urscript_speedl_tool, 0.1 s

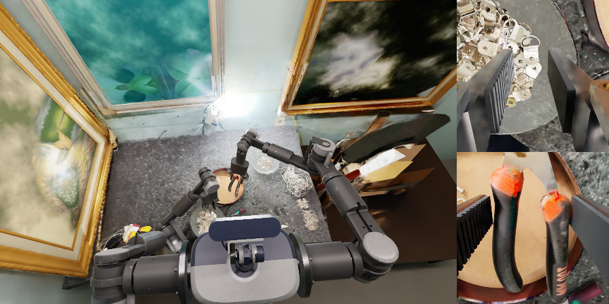R 31 1219 612, -7 100 -1, 94 6 -33, 55. L -105 1227 444, 2 99 -12, 77 6 63, 26. Camera 1290, -1 84 55, 100 1 0

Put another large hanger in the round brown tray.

speedl(in_tool([-0.087, -0.066, 0.017, -0.01, -0.10, 0.38]), a=5) # right
rq_move(80) # right
speedl(in_tool([0.000, 0.000, 0.000, 0.00, 0.00, 0.00]), a=5) # left
rq_move(164) # left
